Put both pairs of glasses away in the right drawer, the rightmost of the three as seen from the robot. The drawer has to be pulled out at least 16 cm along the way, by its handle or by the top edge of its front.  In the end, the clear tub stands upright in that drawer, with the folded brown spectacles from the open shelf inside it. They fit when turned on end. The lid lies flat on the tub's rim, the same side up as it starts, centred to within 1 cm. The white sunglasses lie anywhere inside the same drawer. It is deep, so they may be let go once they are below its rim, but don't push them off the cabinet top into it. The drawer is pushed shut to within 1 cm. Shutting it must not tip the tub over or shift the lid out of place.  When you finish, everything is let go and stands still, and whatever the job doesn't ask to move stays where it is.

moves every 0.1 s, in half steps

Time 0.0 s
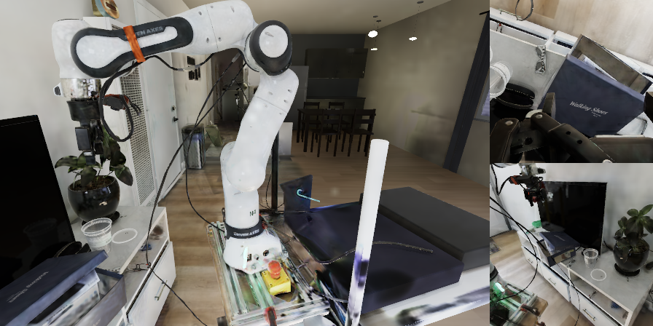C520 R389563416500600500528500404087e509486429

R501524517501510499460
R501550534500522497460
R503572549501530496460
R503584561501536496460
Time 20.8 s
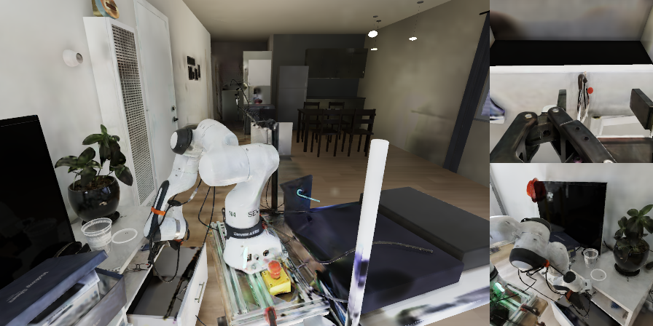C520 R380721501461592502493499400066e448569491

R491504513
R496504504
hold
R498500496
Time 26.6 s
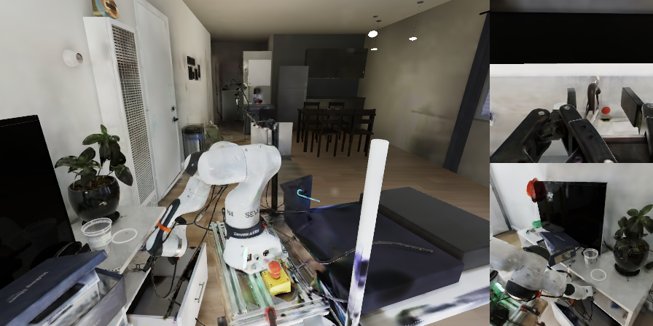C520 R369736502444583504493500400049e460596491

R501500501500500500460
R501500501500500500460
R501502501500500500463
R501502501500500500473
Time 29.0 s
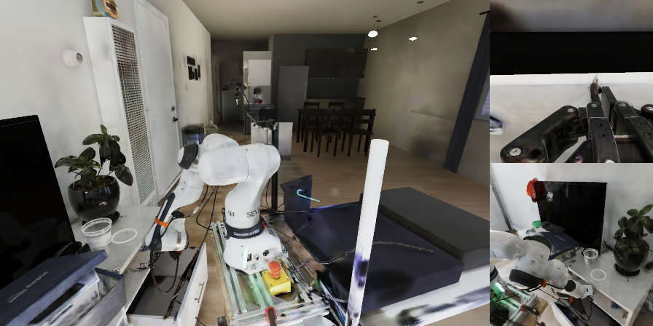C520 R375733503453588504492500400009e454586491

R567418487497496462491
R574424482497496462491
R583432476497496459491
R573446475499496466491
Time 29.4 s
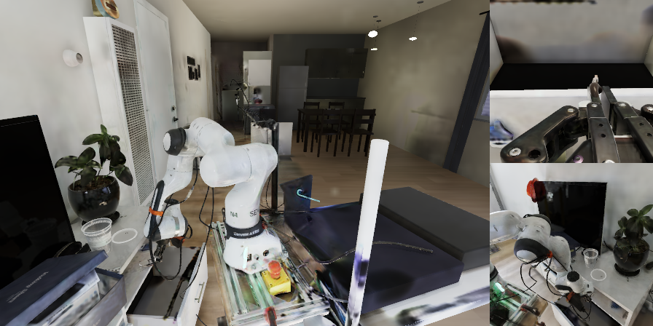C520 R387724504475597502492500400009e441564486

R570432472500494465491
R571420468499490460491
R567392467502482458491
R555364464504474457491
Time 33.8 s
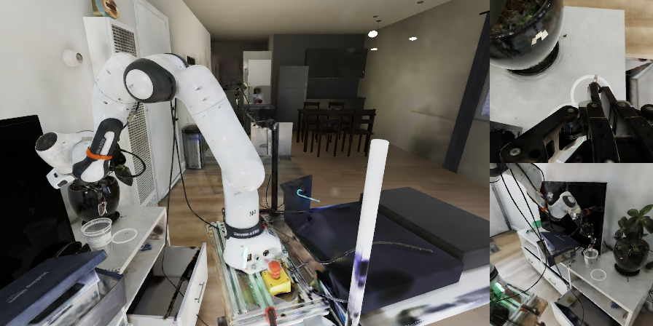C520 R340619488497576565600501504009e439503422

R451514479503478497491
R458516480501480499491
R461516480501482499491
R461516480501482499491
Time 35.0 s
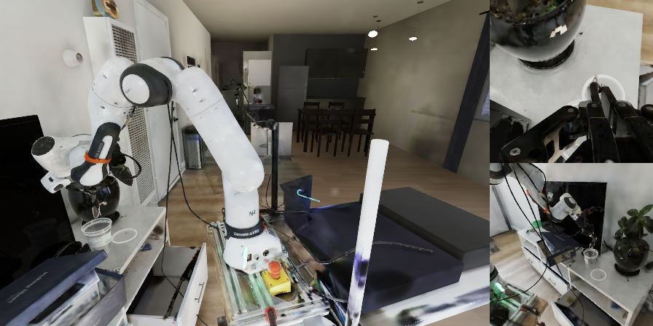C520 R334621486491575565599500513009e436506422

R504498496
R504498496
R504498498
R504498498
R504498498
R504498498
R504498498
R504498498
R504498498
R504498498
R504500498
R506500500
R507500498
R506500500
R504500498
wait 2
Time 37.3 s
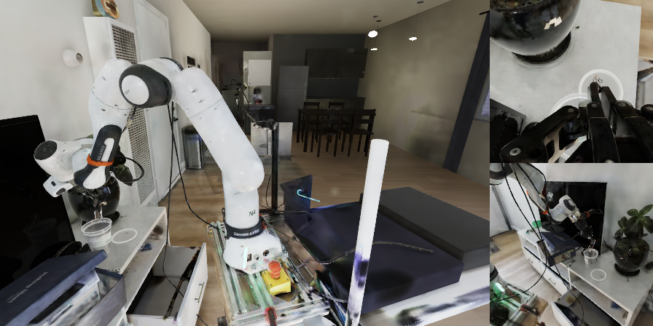C520 R336626485492576564599500513009e435507422

R487602499
R483594501
R482598502
R476592505
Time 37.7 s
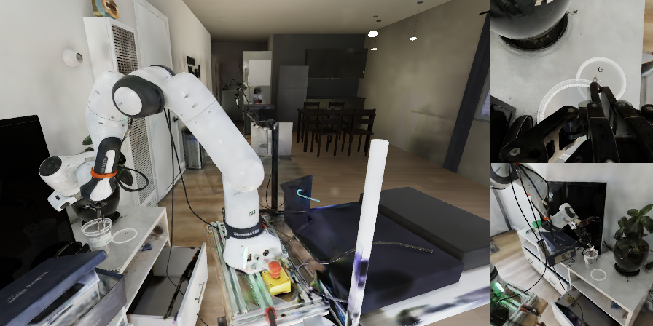C520 R338638483493577564599499512009e431512421

R472586507
R469564509
R471556511
R471550511
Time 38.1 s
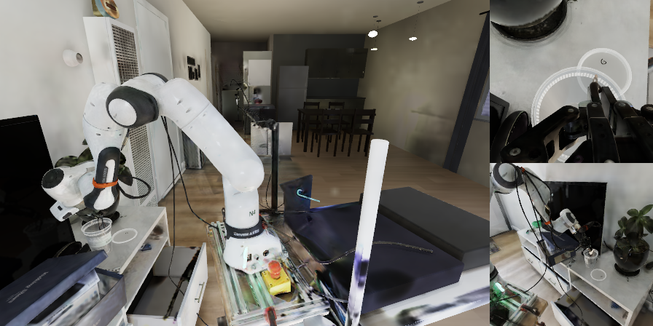C520 R338648482493577564599499512009e426518420

R472548512
R472544512
R472540512
R474538514
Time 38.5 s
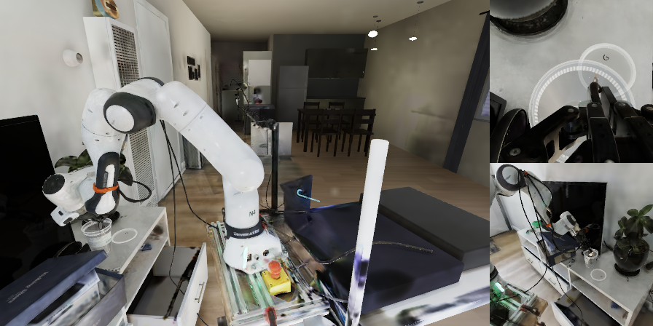C520 R338653482493577564599499512009e424521420

R475536512
R475534512
R475534512
R475528512
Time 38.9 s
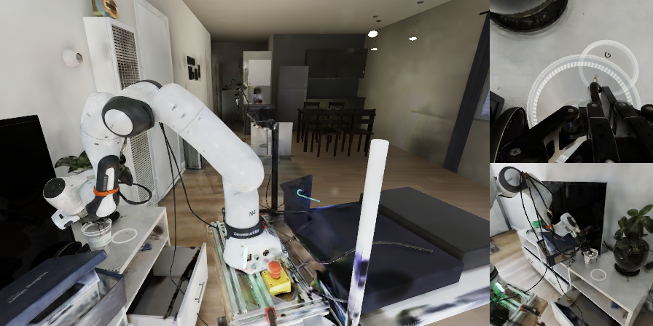C520 R338656482493576564599499512009e423523420

R476524513
R476520513
R476516513
R476514513
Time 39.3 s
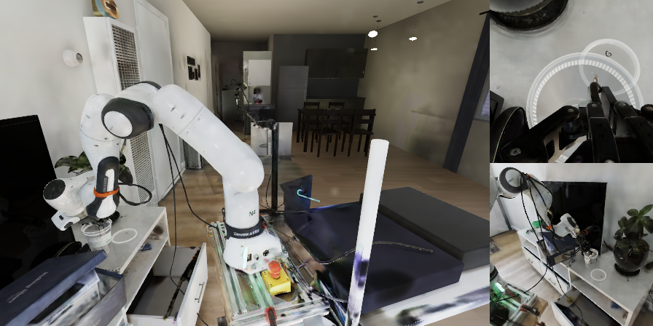C520 R338656482493576564599499512009e422524420

R476514513
R481514512
R488512510
R492506506
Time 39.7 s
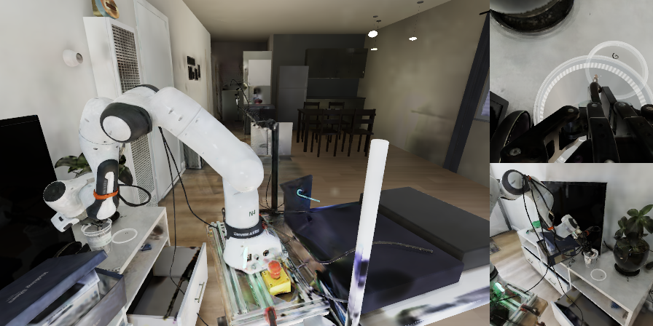C520 R335658483491576565599500513009e421526420

R496502502
hold
R501496499
R504496498
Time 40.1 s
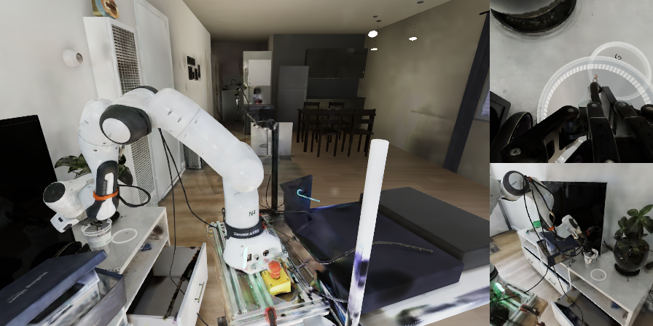C520 R334659484491575565599501513009e420527420

R504496498
R504496498
R504496498
R504496498
R504496498
R504496498
R504496498
R504496498
R506496497
R506496497
R506498497
R506498497
R506500497
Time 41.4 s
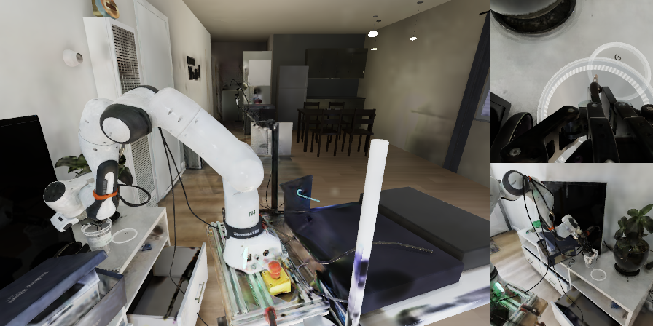C520 R334658484491575565599501513009e420527420

R504500498
hold
hold
hold
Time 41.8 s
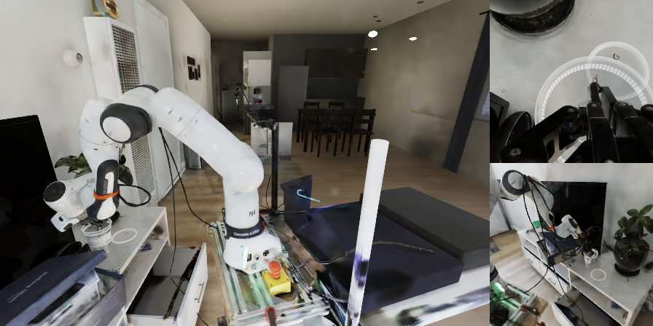C520 R335658483491576565599501513009e420526420

R500500500500500500525
R500500500500500500525
R500500500500500500524
R500500500500500500515
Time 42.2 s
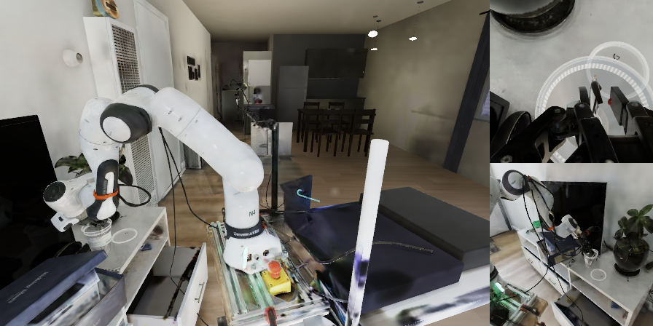C520 R335658483491576565599501513031e420526420

R500500500500500500506
hold
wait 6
R502462489496502499500
R506424479490504499500
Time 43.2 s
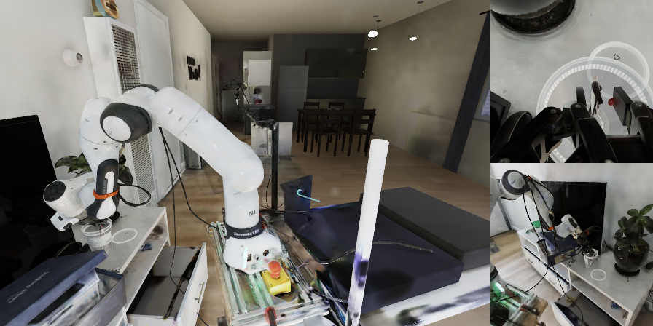C520 R334657483491576565599501513033e421525421

R518422475474508498500
R533434473460512496500
R546462480450512494500
R552482488446512493500
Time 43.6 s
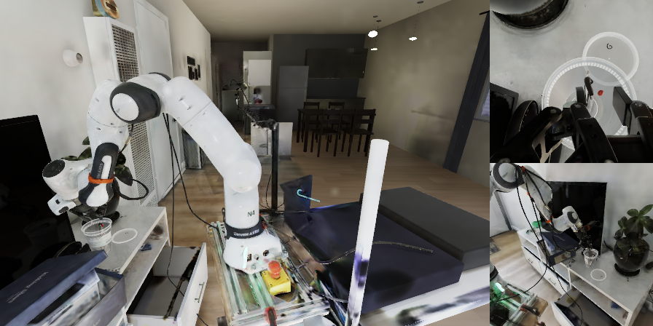C520 R337647480494585552600503507033e428516426

R551496490445512495500
R546500486443512496500
R538500483446512499500
R532500483452510499500
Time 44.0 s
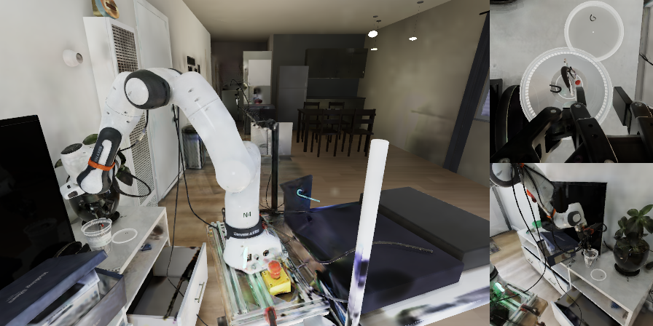C520 R344647480498596528600502499033e434511437

R526498484458508498500
R517500485472504498500
R517500485474504498500
R515500484472506498500
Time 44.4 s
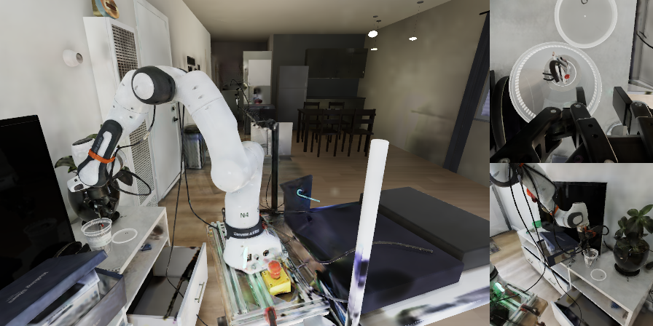C520 R347647479499599515600502496033e437509443

R518500484466506498500
R517496491469506498500
R511496497477504501500
R504496496486502500500
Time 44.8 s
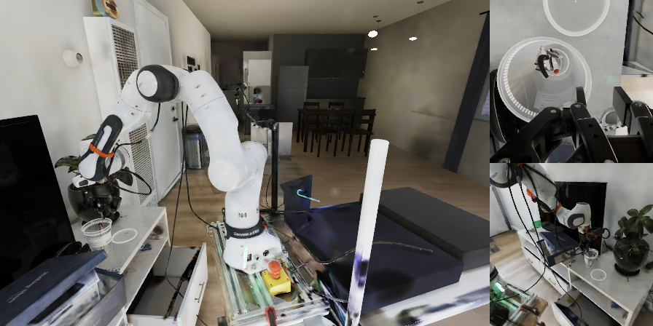C520 R350647478500600505600500493033e438509447

R500498492489500500500
R497498489490500499500
R497498492492500500500
R497498494492500500500
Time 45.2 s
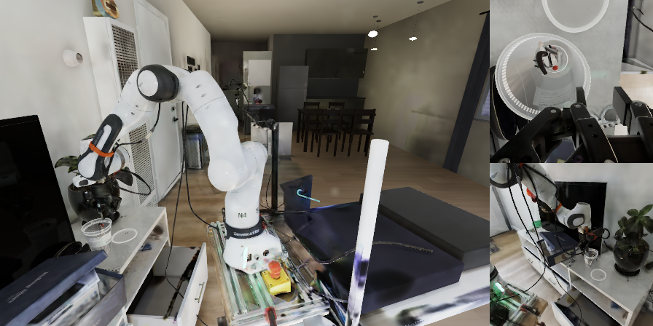C520 R350647477500600502600500493033e439509447

R496496499493500502500
R496498502
R496498502
R496500502
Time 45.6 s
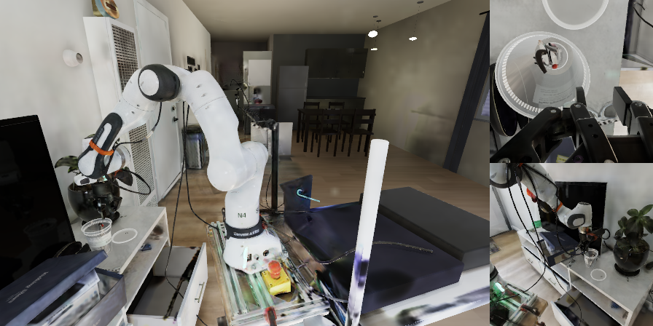C520 R350647477500600500600500493033e439509448

R494500500
R496500499
hold
hold
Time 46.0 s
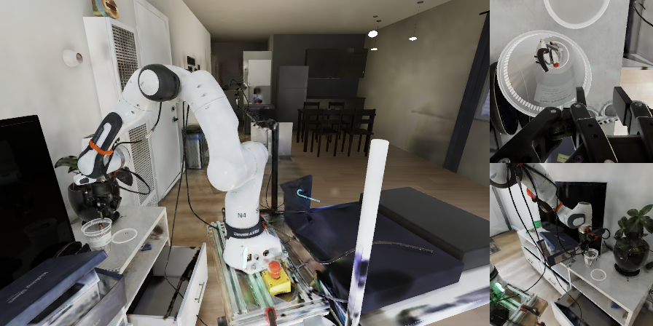C520 R349646477499600500600501493033e439509448

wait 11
R499520501
R497534503
R496544504
R493544507
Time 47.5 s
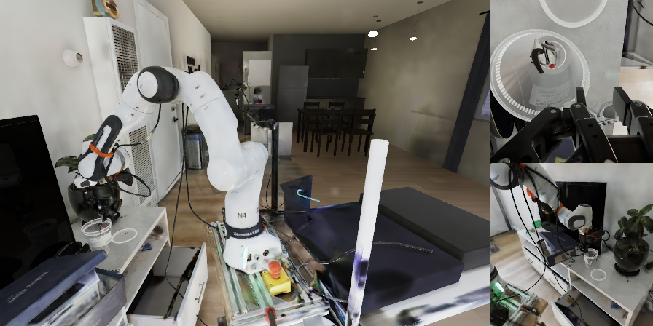C520 R350650476501600499600499493033e438511449

R489538509
R490530510
R490524510
R490522510
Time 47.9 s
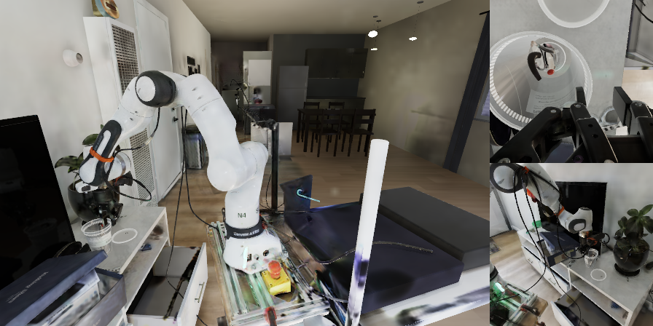C520 R350655476501600498600499493033e436513450

R490522510
R490520510
R490516510
R490510510
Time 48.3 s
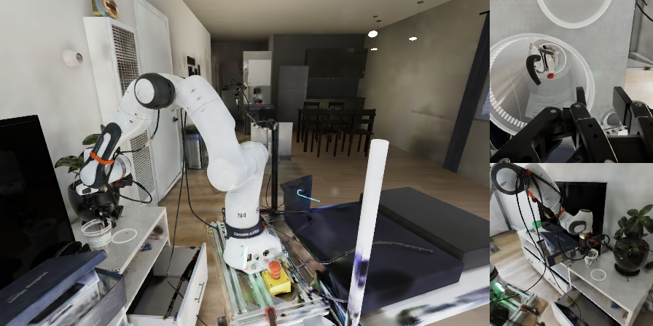C520 R350657476501600498600499492033e435515451

R493506510
R493502510
R493502510
R496502507
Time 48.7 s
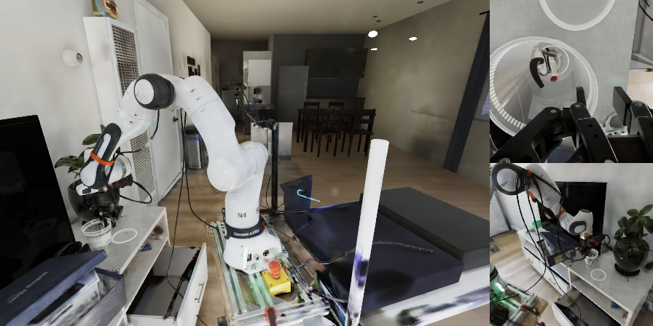C520 R349657477500600499600500492033e434515451

R499502504
hold
hold
hold
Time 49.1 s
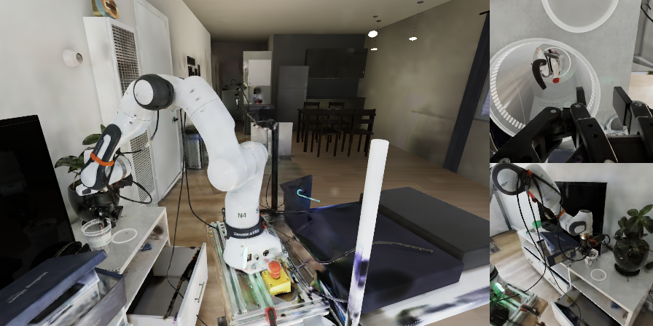C520 R349658478499600500600501493033e434515450

hold
hold
hold
R501500499500502500466
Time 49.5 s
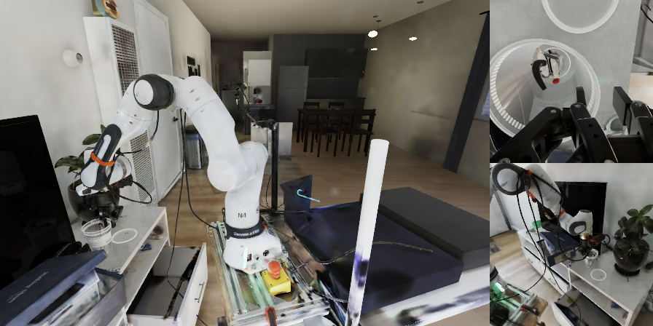C520 R349658478499600500600501494032e434515450

R501500499500502500466
R501500499500502500468
R501500499500502500479
R501500499500500500489
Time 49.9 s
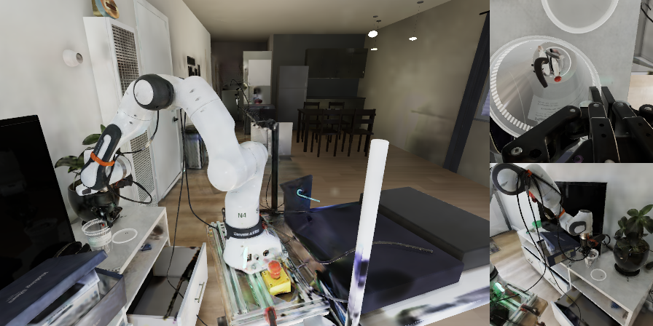C520 R349658478499600500600501493006e434515450

R501500499500500500493
R501500499500500500493
R501500499500500500494
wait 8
R508452500
R514406500499502499494
R544402497500506497494
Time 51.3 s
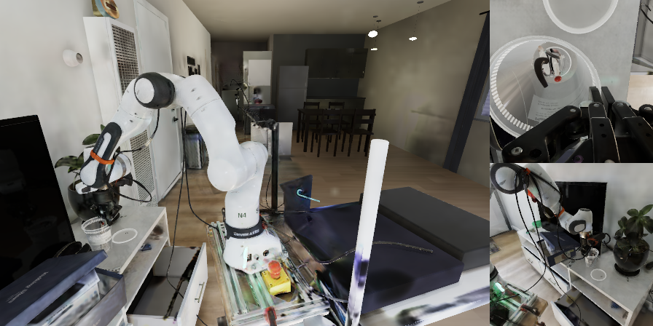C520 R349654478499600501600501493006e436513450

R573410495499510499494
R602432491497512497494
R589458490497510497494
R589470490497512500494
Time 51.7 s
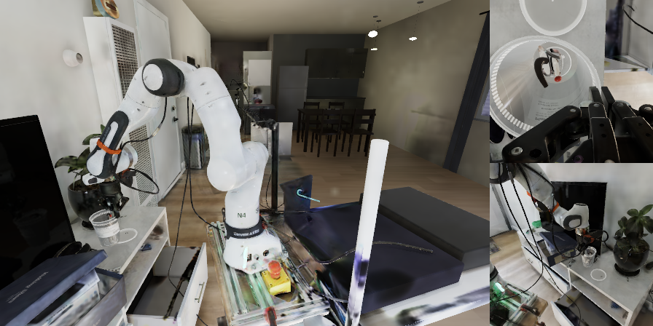C520 R360646478501600502599499489006e444504447

R587478489497514503494
R596480491497516503494
R578478493497512503494
R580476493497512503494
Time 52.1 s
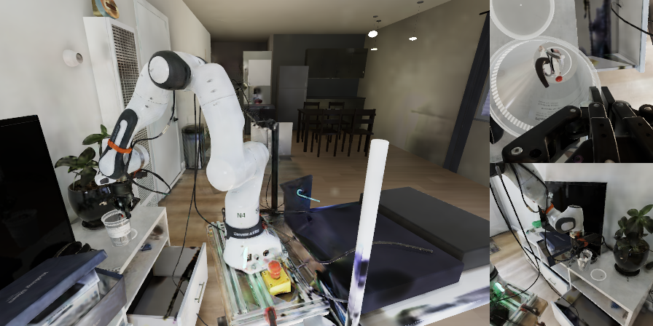C520 R372646477502600501599499483006e450499445

R583474493497514503494
R593474494499516504494
R575476496499512504494
R578478496499514504494
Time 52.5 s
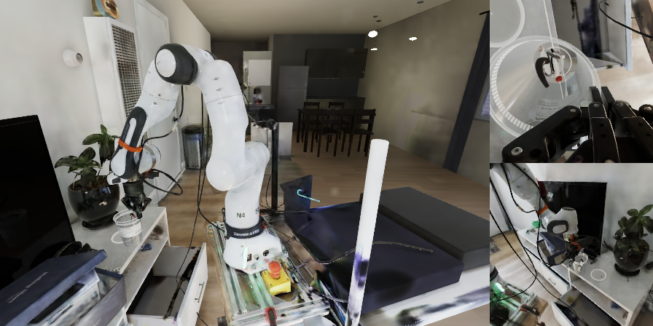C520 R383646476502600501598498478006e455496443

R581480496499516504494
R589484496499518504494
R571484498499514504494
R562504501499520504494
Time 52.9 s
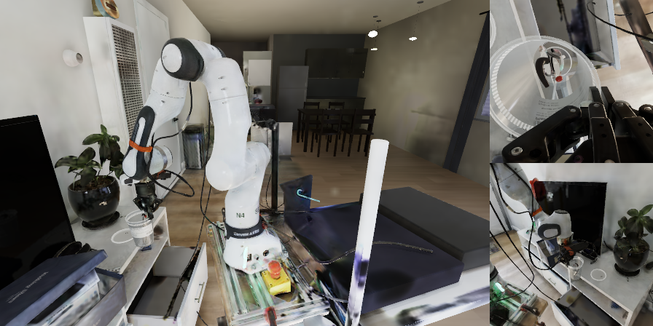C520 R395646476502600500596498471006e461492441

R554526501499524504494
R555546503499530504494
R538538503499524501494
R520554508499524501494
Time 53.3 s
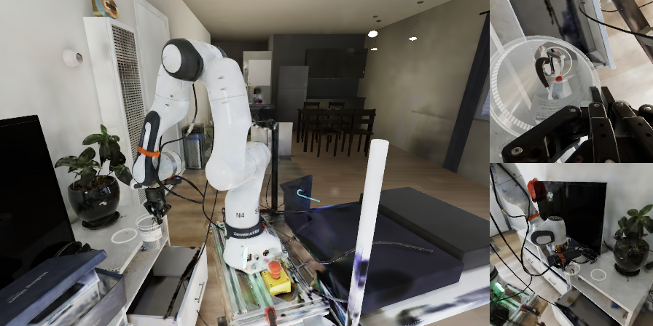C520 R405652474501600500592499460006e460493442

R502568510499528501494
R495586511499530501494
R492576512497524500494
R488584513497526500494
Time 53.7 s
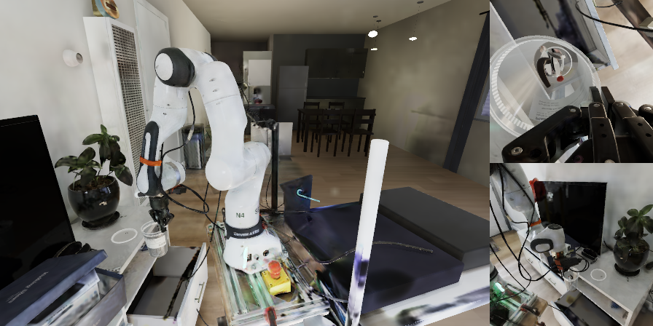C520 R408662474502600499586498449006e453498447

R479588516497528500494
R478596518499530501494
R476582516500524500494
R478588515500524500494
